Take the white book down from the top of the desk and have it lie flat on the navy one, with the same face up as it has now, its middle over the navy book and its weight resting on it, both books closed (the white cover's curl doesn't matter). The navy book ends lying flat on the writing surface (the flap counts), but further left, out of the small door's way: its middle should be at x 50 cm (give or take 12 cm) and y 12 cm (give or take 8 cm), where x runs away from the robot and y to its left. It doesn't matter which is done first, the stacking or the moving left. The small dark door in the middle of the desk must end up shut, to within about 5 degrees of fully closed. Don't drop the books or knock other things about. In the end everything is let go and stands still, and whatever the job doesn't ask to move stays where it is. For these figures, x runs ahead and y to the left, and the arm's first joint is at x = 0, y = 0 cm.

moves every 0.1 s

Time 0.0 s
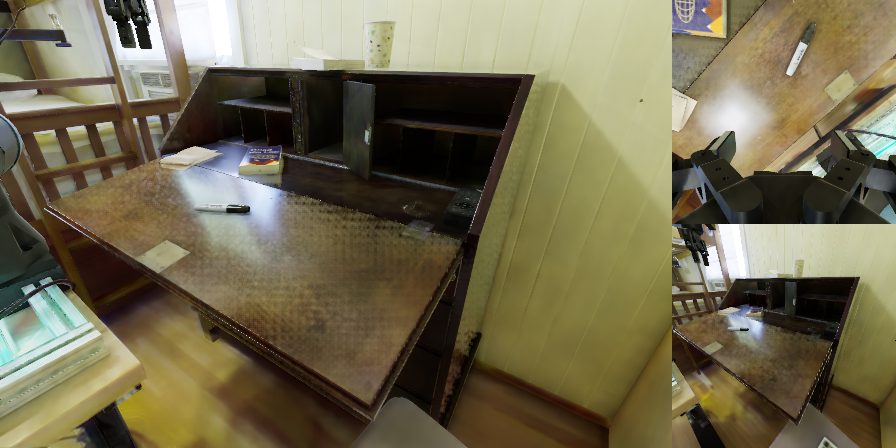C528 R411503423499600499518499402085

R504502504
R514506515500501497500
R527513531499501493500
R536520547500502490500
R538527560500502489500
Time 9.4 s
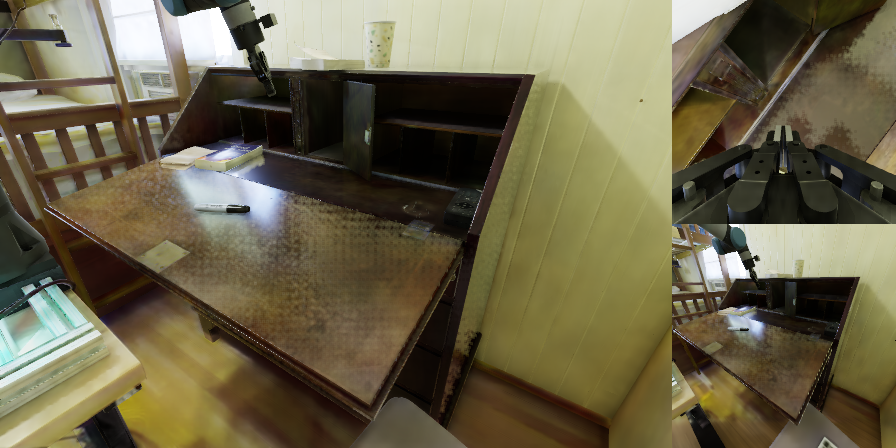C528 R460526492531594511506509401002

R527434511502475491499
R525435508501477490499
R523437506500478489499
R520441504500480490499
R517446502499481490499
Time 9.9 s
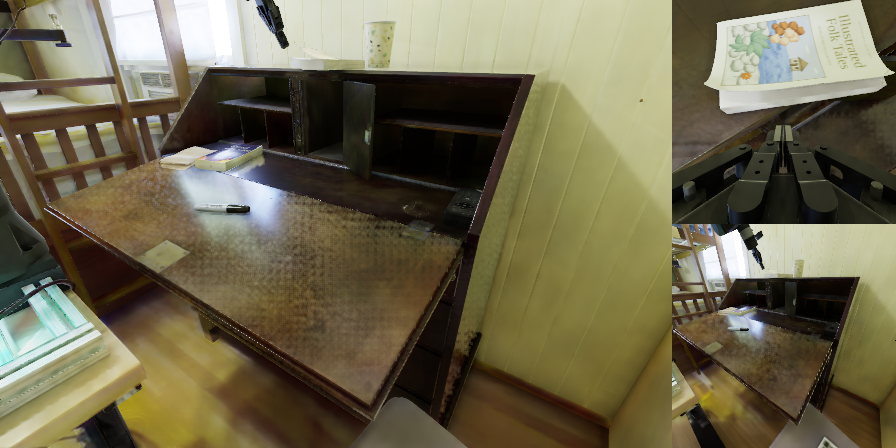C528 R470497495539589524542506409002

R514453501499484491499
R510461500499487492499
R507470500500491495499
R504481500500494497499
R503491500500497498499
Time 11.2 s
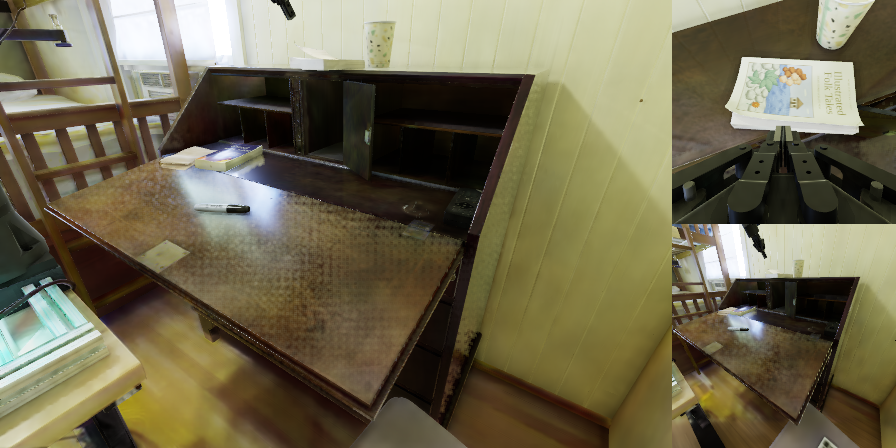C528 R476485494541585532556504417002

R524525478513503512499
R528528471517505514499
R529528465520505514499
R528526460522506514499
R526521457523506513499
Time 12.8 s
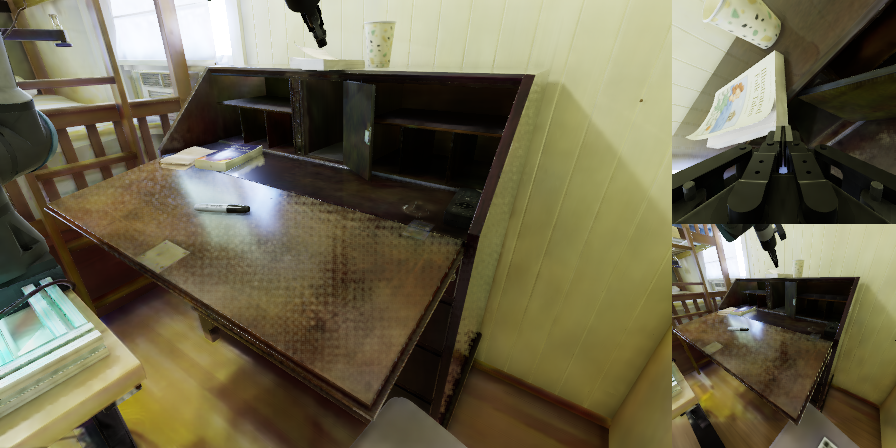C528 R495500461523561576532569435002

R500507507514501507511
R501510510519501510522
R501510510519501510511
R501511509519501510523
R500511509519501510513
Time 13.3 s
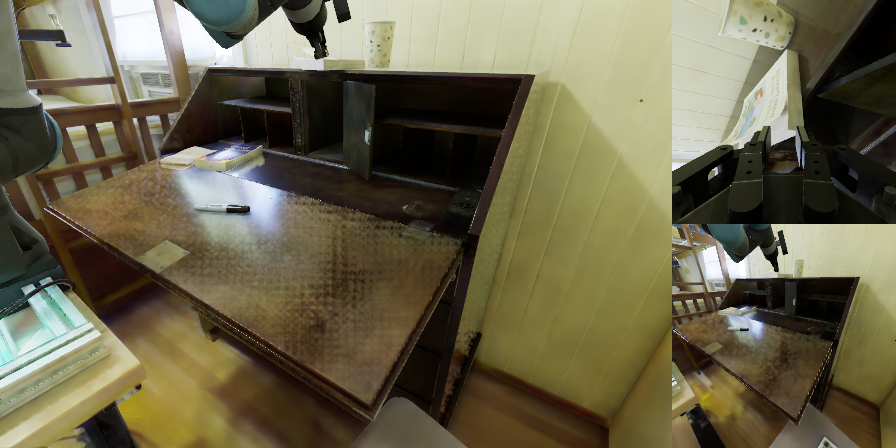C528 R495502466517540590522588457029

R501512509519501510524
R501512509519501510515
R501513509519502510523
R500512509518502510513
R501512510518501510523
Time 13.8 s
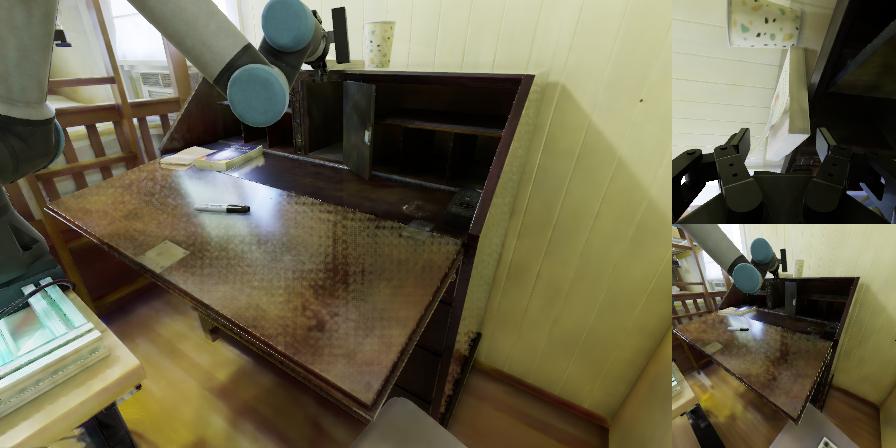C528 R495506470516513598508599485061

R501511511518500510512
R501509514512499507507
R501506516505498504500
R501504517501497501500
R501504515501497501500
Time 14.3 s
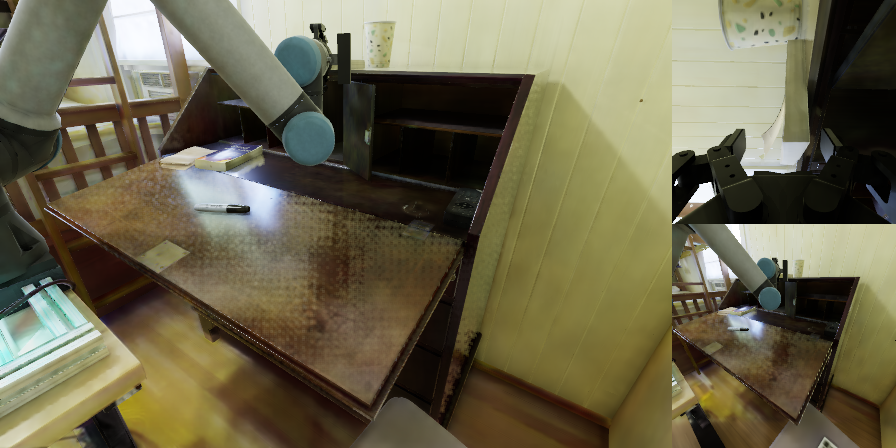C528 R496509476513501599501600499068

R501504514501497501500
R500503513
R501503512500497501500
R500503511
R501503509
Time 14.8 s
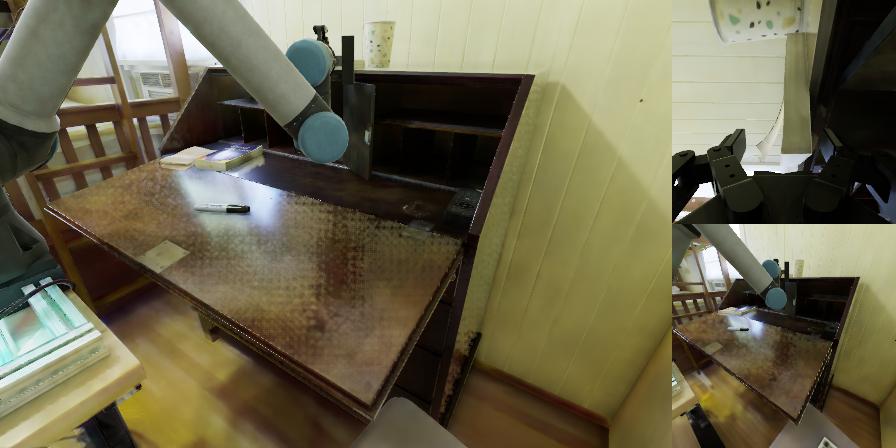C528 R496509481509500600501600500068

R500503506500499501460
R501503502500499501460
R500503501500499501460
R500503501500500501460
R500503501500500500463
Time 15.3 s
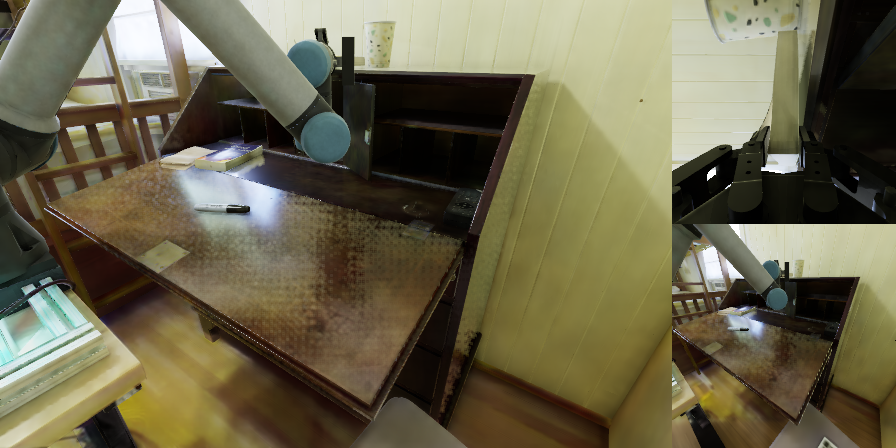C528 R496509482509500600500600500025

R500502500500500500475
R500501500500500500475
R500500500500500500475
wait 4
R500495498
R500489495
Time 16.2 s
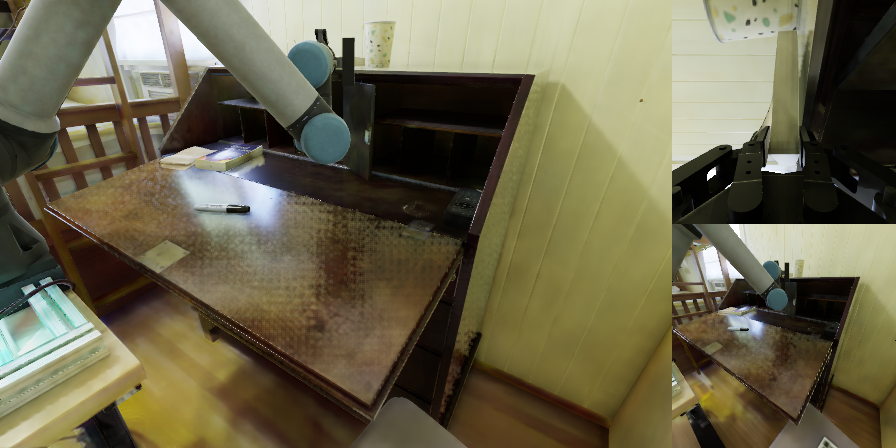C528 R496509481509500600500600500025

R500484493
R499483492
R499485493
R499490495
R499494498
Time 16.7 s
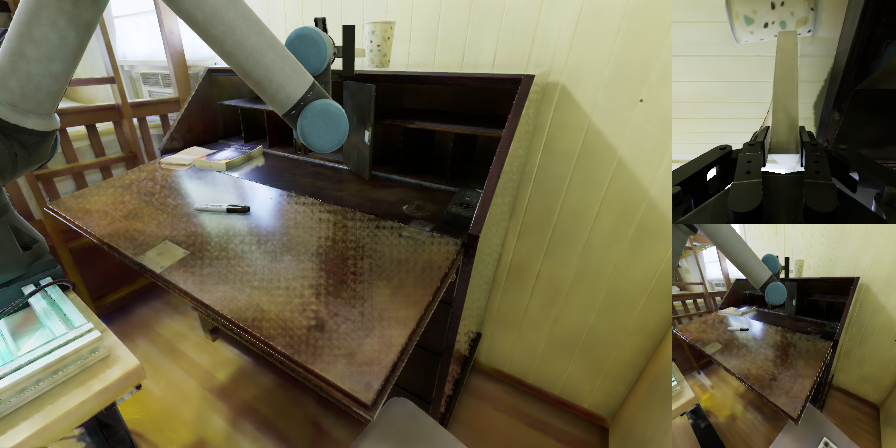C528 R496504479509500600500600500025

R499497499
R499497499
R500498499
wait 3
R499498500
R497495499
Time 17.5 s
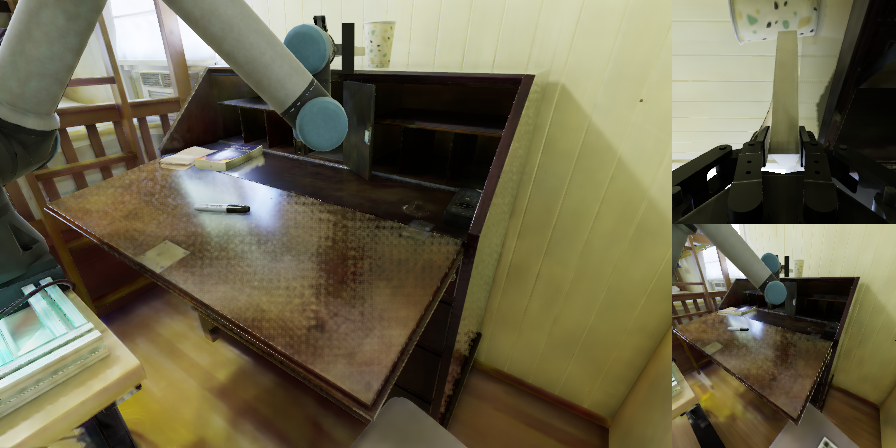C528 R496503479509500600500600500025

R494490498498500500490
R491485497
R487482496496499500490
R483480494496499500490
R478480493495499500490
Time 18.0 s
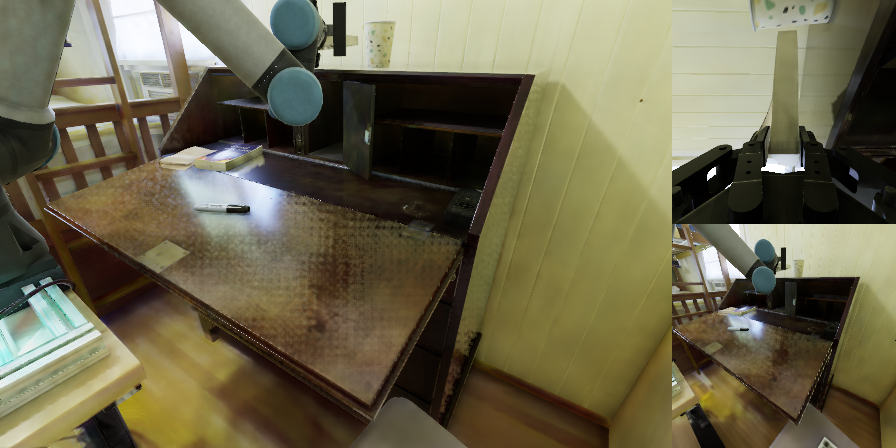C528 R490496477508505600500600495025

R473480492496499500490
R469483491495498500490
R464485490495497500490
R460489490495497499490
R457493490497497500490
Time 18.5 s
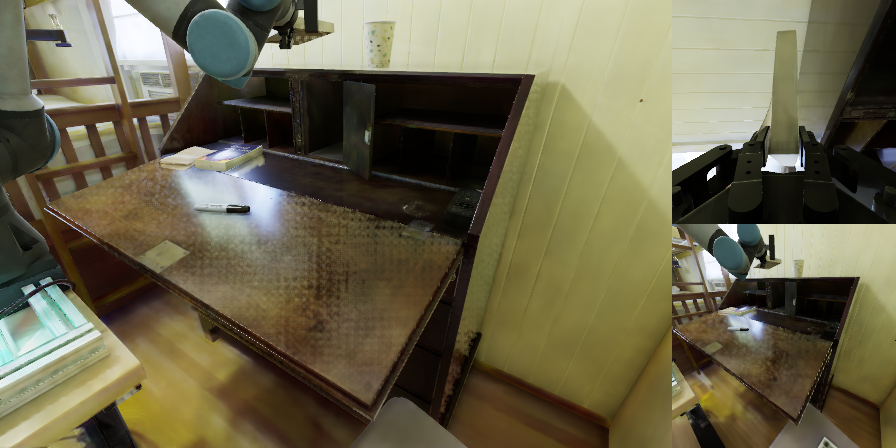C528 R475489473504513599500599487025

R456498490497496500490
R455502490497496500490
R454504490497496499490
R456507491498497500490
R459509492499497501490
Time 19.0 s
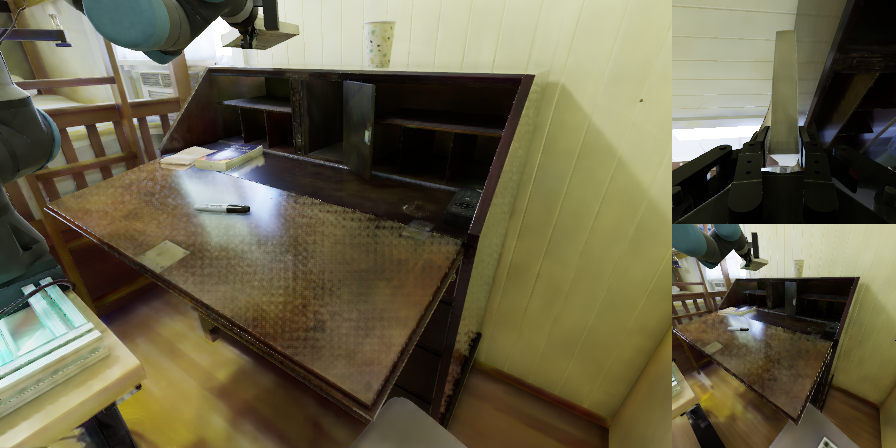C528 R454490469499517599501599483025

R464510493
R470509494500498500490
R478507496
R487504498
R494502499
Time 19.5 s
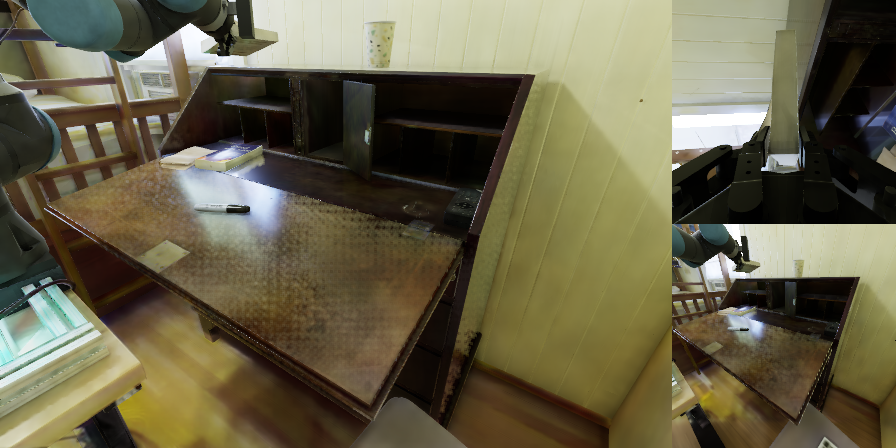C528 R443494467497517598501599483025

hold
hold
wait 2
R501502500500499500490
R503505501499498500490
R506510503
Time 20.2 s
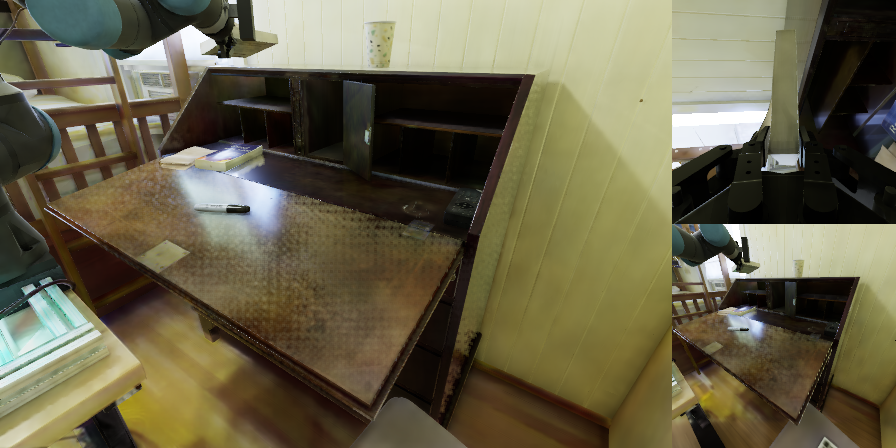C528 R443495467495518598501598482025

R508515504498497499490
R510522506498496499490
R510527507497494498490
R511532508497494498490
R510536509497493497490
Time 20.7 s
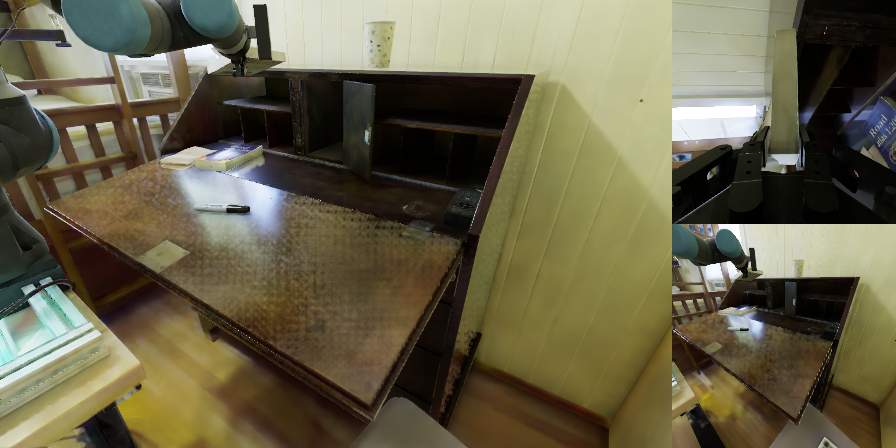C528 R448506470489521597505598479025

R508539509497492498490
R505542510497491498490
R502544509498490498490
R499546510499489498490
R495546509500488498490
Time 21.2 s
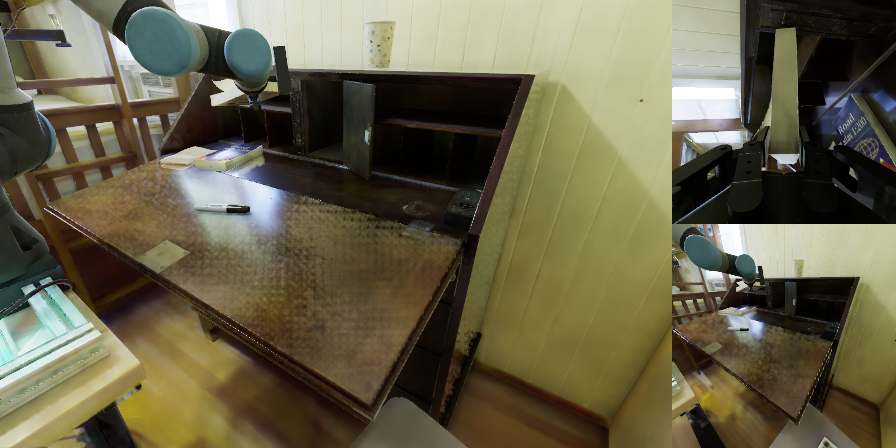C528 R449525473475525594511597477025

R492545508500488498490
R489543507501488498490
R487540506502488499490
R484537505503488500490
R483534504503488500490
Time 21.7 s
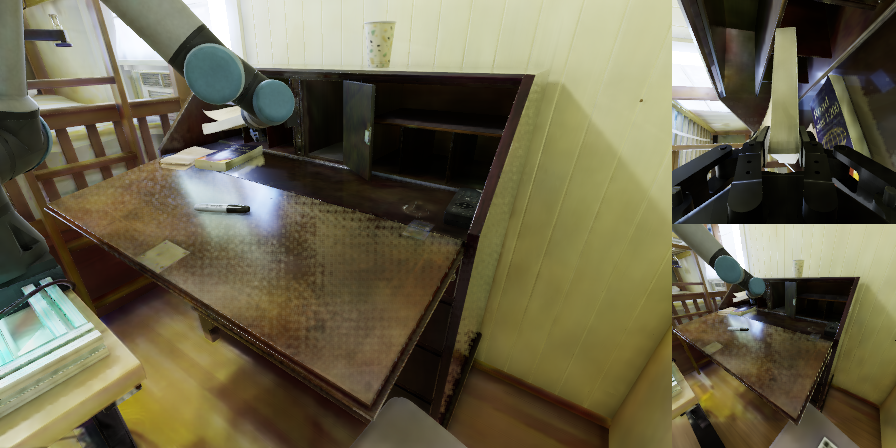C528 R444544476459523588516597482025

R483530504504489500490
R484526503504491500490
R485522502504492500490
R486519501503493500490
R488515501503494501490
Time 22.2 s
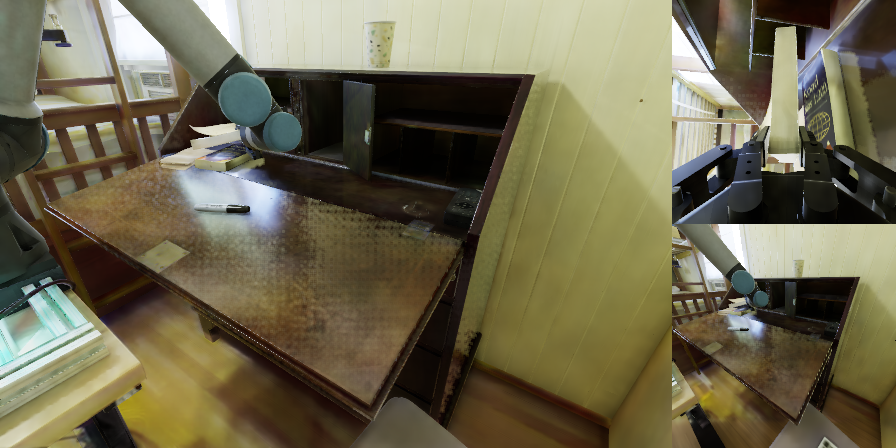C528 R437554477448518583518598491025

R491511501503496501490
R494507501502497501490
R497504501
R499502501
hold
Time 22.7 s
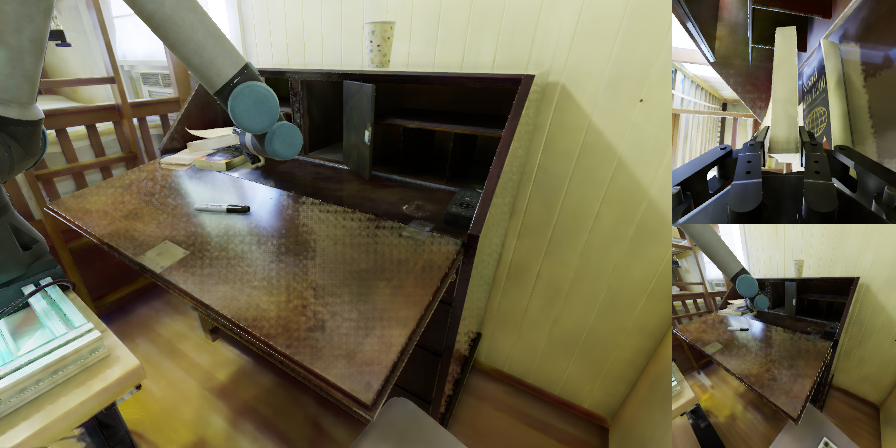C528 R435556477445515582518598493025

hold
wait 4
R499506500
R499512500
R500512500
R499509501496501499515
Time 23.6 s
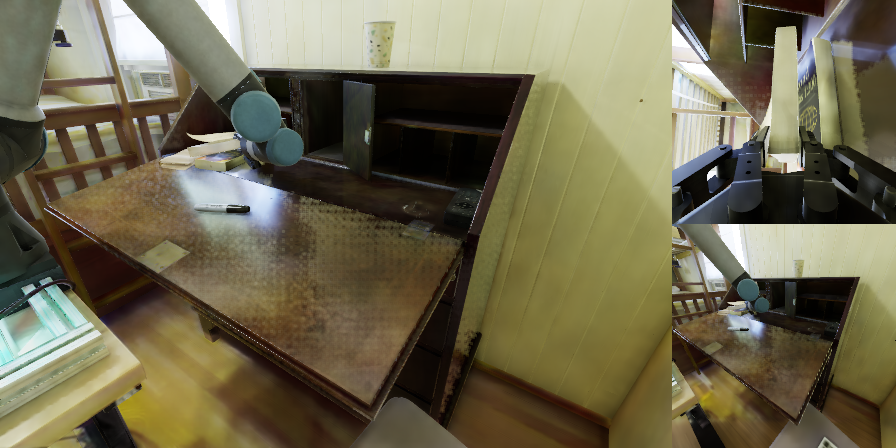C528 R435559477445516582518598493025

R498506501493501498515
R497507502489501497533
R498507503487501496527
R497508503486501496534
R497507503486501496522
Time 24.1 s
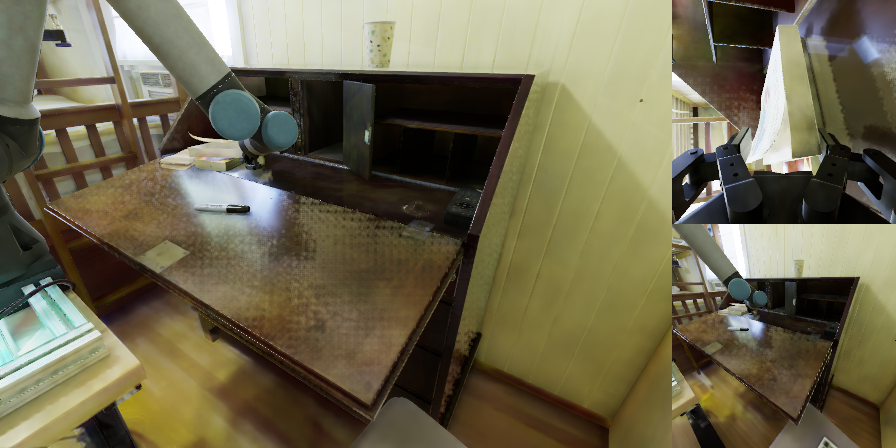C528 R434563479447533578522594475063

R497506502488501496527
R497505502489501497516
R499503500494501498510
R501500497
R505498493
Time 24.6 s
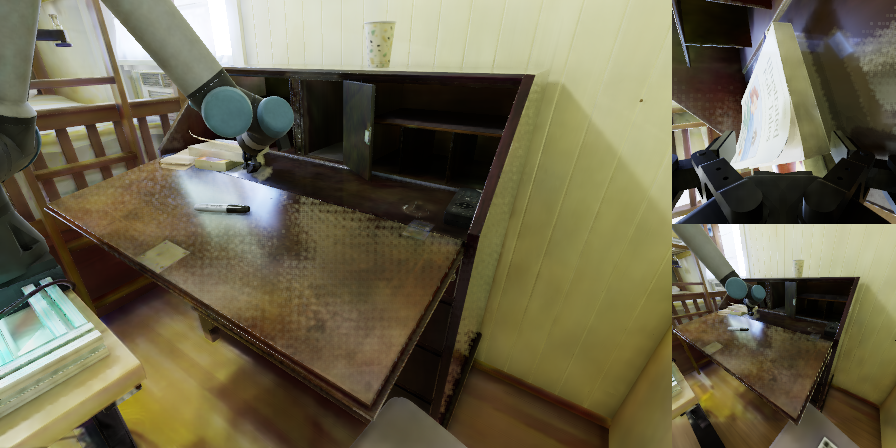C528 R434565479449544574524590464085

R506498490
R508499489
R507498490
R507498491
R507498492
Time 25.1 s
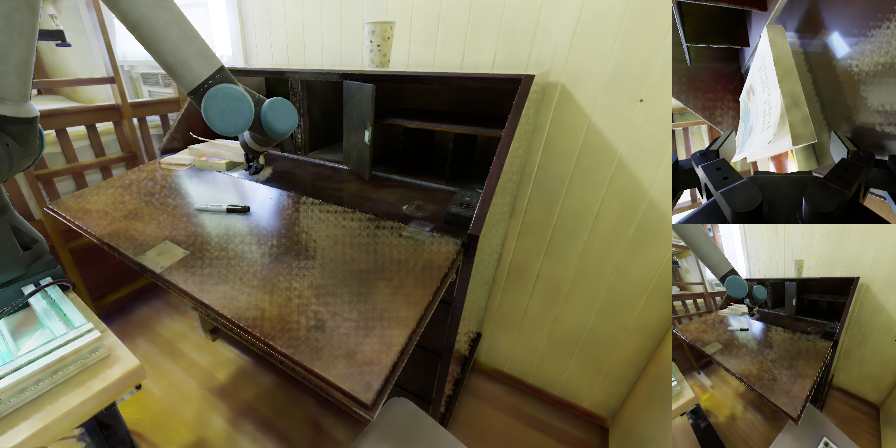C528 R436565474449543574524590464085

R506498493
R506493493
R506488493
R507484492
R506484492
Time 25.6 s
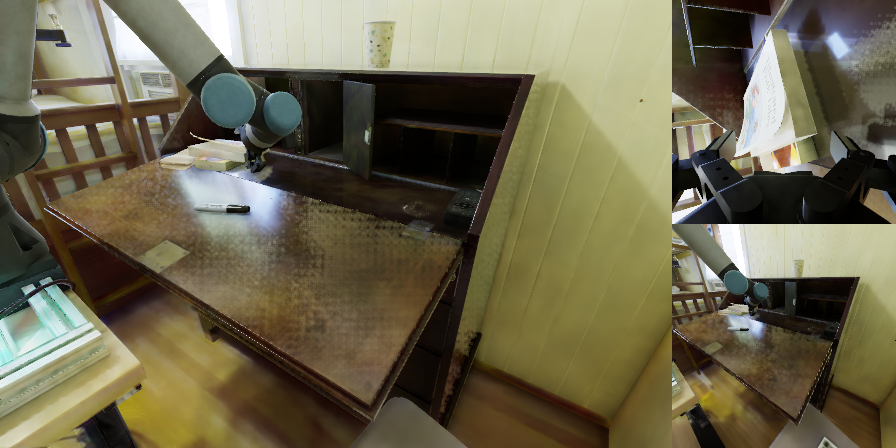C528 R439562471449543574524590464085

R505488493
R504493496
R502497499
R502498500
R501498499
R501498499
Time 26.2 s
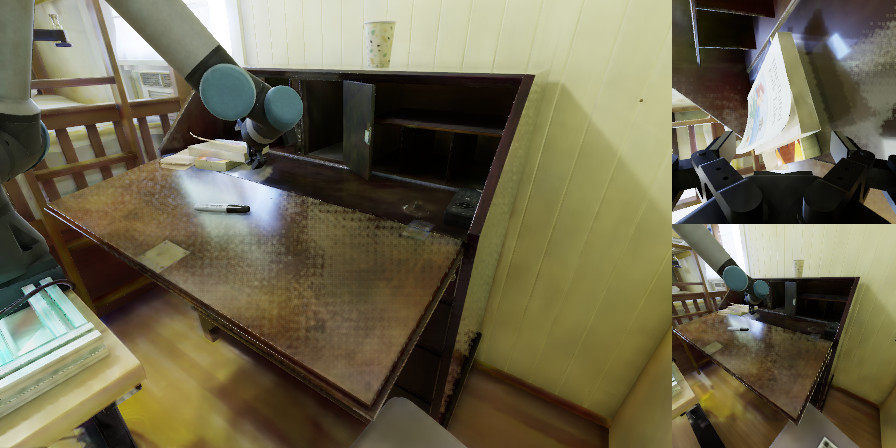C528 R440560470449543574524590464085

hold
hold
hold
R508498499
R531494496500503500500
R563489490501508501500
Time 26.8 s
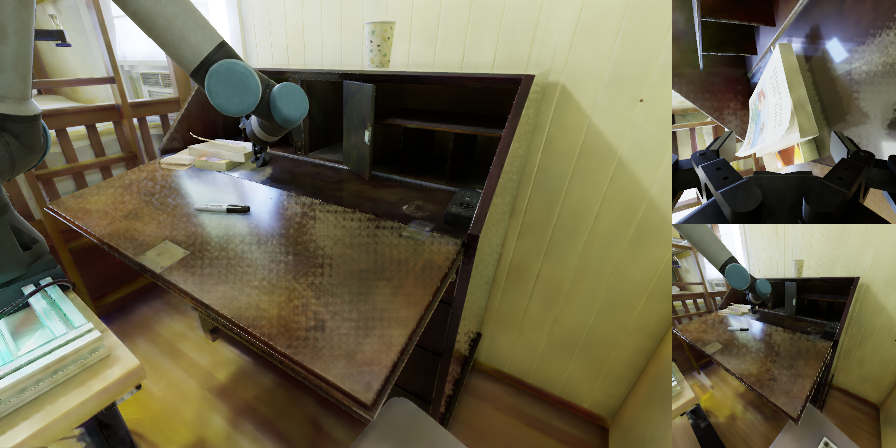C528 R446558469451544575524590464085

R593483481502512501500
R613479470502514502500
R624475458502516501500
R626473447502517502500
R619473438503517501500
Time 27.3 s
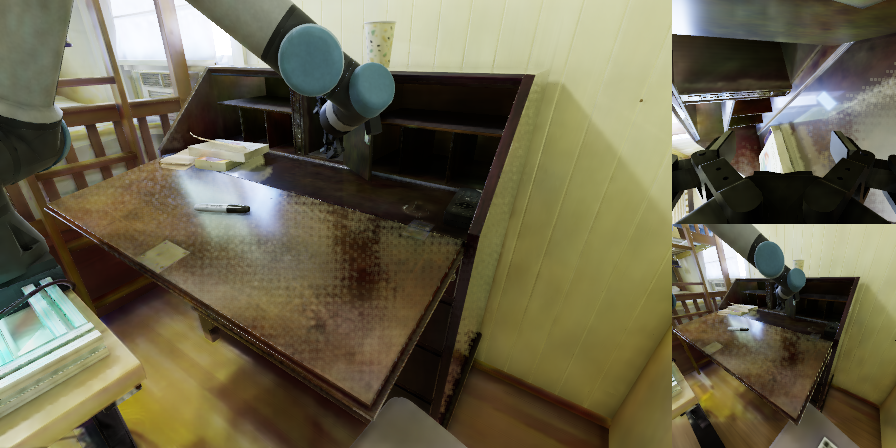C528 R498547451469540586514592462085

R606474434503515501500
R588478436502513501500
R566483446502511501500
R541491465501507501500
R518498484501503501500
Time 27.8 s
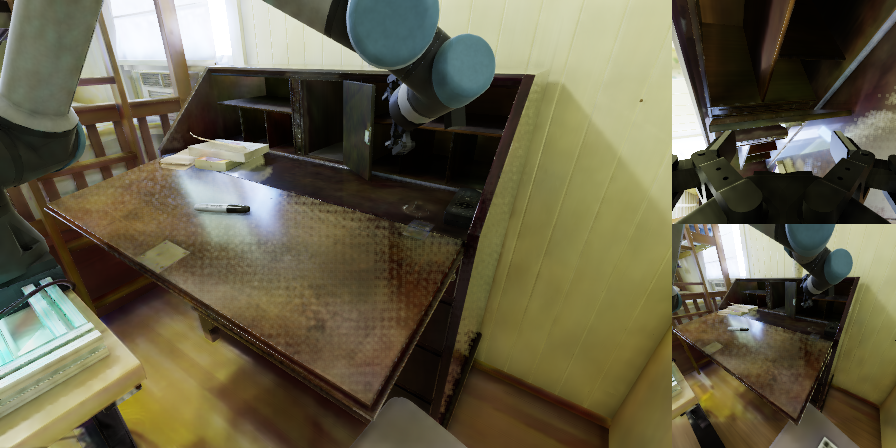C528 R530537427485538591507593463085

R505502497
R500503500
R500503500
R500503500
R500502500
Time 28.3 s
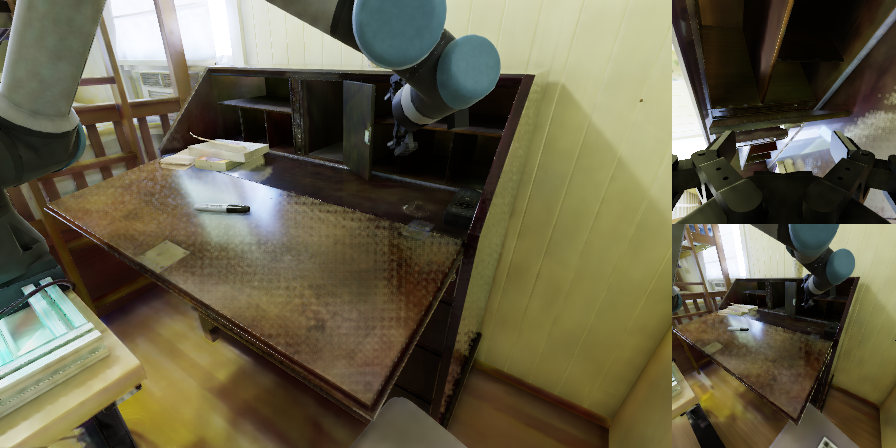C528 R530538427484537591506593463085

hold
hold
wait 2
R500500506500500500460
R500500512500500500460
R499500517500500500460
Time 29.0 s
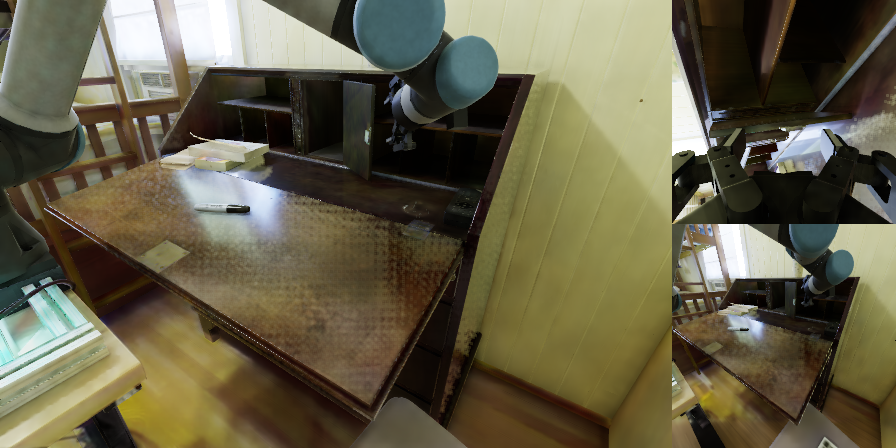C528 R531538428484537592506593463068

R498501517500500500460
R498501517500500500460
R498500516500500500460
R498500517500500500473
R498500517500500500487
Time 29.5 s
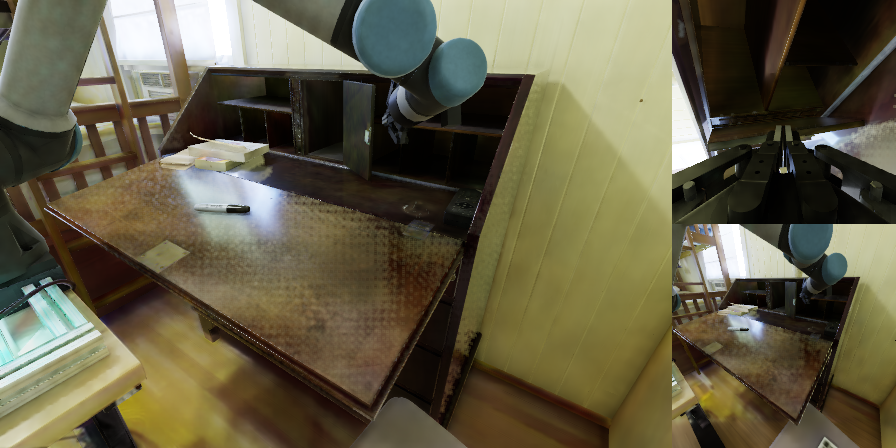C528 R530538436485537592506593463002

R498500518
R498500518
R498500518
R498500517
R497501517
